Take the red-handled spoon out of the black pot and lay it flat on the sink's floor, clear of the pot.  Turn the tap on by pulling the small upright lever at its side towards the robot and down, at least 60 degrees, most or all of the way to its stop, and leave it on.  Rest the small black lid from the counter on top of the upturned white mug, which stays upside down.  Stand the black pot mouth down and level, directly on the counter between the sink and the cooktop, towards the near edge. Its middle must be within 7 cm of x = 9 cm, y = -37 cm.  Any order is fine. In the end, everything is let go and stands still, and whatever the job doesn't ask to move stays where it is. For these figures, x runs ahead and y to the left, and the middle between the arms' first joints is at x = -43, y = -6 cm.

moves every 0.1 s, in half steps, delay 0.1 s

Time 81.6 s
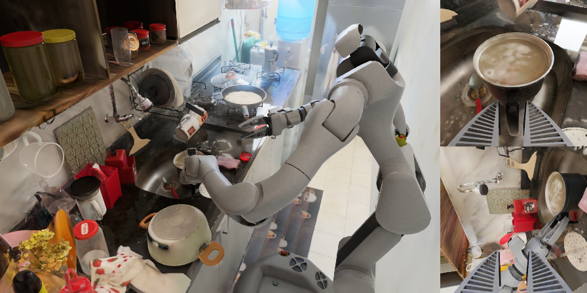C534 R522680540405515474516599496043e650668504 L469734532489571570599501515038e512641402

L502500502500502498461
L500500502500502500480
L502500500500500500480
L502500500500500500480
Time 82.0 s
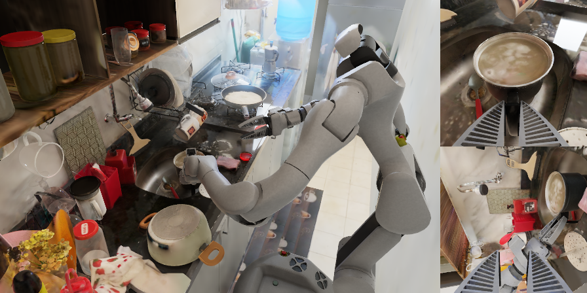C534 R522680540405515474516599496043e650668504 L469735533490571570599500514020e512641402

hold
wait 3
L500488500
L498478498
Re535492519 L491448494503498496490
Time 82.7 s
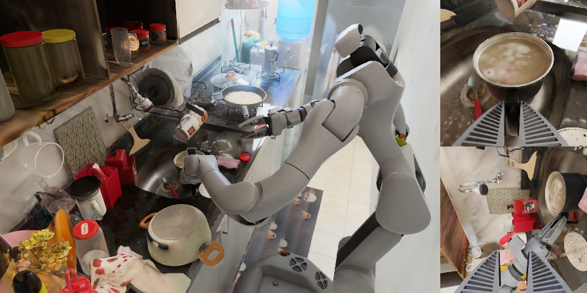C534 R522680540405515474516599496043e651668505 L470733533490571570599500514020e512640401

Re546488527 L490426490505496493490
R502504498 L487420481513486484490
L492428474519478473490
Re531490520 L500452467520474467490
